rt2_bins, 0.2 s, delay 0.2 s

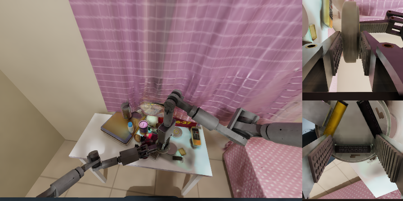R 401 -78 154, -1 -1 -100, 77 -64 0, 51. L 393 -22 130, 32 -95 0, 1 0 100, 21. Base. Camera 58 0 825, 73 0 -68, 0 -100 0

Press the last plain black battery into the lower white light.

0 126 125 132 128 128 128 149 128 128 128 128 128 128 255 128 128 128
